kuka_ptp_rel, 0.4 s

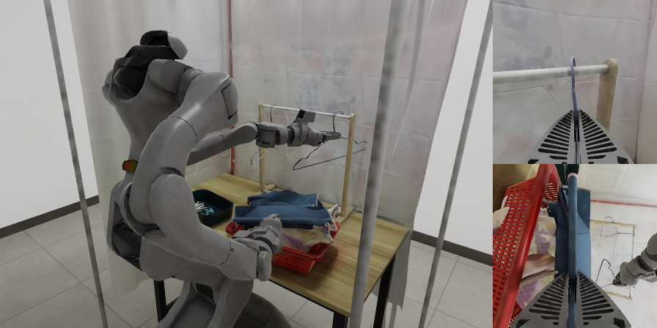R joints -143 -15 15 -121 -93 16 -37, 256 -215 171, 91 38 -16, 9 21 97, 10. L joints 44 1 49 -98 -26 31 35, 678 -199 367, 92 -37 -14, -38 -93 -2, 5. Camera -587 -772 734, 72 60 -34, 64 -77 0

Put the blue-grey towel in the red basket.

R: PTP_REL {A1 0.19, A2 -0.05, A3 -0.04, A4 0.19, A5 -0.13, A6 -0.12, A7 -0.21}
R: GRIP(40.0)
L: PTP_REL {A1 0.51, A2 -0.58, A3 -0.61, A4 0.07, A5 1.10, A6 0.37, A7 -0.82}
L: GRIP(40.2)
